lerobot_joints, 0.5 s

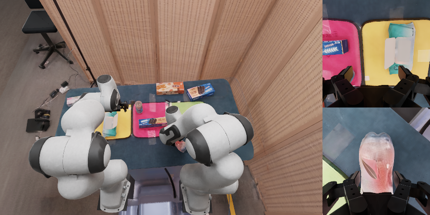R joints -8 1 31 -162 -8 147 119, 275 -139 49, -21 -17 -96, -72 69 4, 61. L joints 14 -14 -14 -150 -5 136 134, 419 259 194, 0 0 -100, -9 100 0, 85. Camera -122 -37 1183, 50 1 -86, 3 -100 0
{"right_j1.pos": -7.9, "right_j2.pos": 0.8, "right_j3.pos": 30.9, "right_j4.pos": -162.2, "right_j5.pos": -7.9, "right_j6.pos": 147.3, "right_j7.pos": 119.1, "right_grip.pos": 72, "left_j1.pos": 14.4, "left_j2.pos": -13.9, "left_j3.pos": -13.9, "left_j4.pos": -149.8, "left_j5.pos": -4.8, "left_j6.pos": 136.3, "left_j7.pos": 134.4, "left_grip.pos": 100}

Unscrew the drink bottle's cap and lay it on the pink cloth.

{"right_j1.pos": -0.1, "right_j2.pos": -15.0, "right_j3.pos": 19.1, "right_j4.pos": -169.5, "right_j5.pos": 23.4, "right_j6.pos": 152.8, "right_j7.pos": 78.9, "right_grip.pos": 26, "left_j1.pos": 14.3, "left_j2.pos": -13.9, "left_j3.pos": -13.9, "left_j4.pos": -149.8, "left_j5.pos": -4.8, "left_j6.pos": 136.3, "left_j7.pos": 134.4, "left_grip.pos": 100}
